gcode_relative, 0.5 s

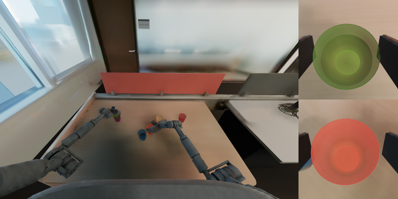R 603 -17 86, 49 42 -77, 65 -76 0, 88. L 761 351 117, 64 -3 -76, -5 -100 -1, 77. Base. Camera 23 2 886, 78 0 -62, 0 -100 0

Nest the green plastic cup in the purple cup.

T1 G91 G1 X2.2 Y4.6 Z4.9 A0.2 B-0.3 C0.5 S71.8
T2 G91 G1 X-0.1 Y0.1 Z-8.4 A0.0 B0.0 C0.0 S88.0
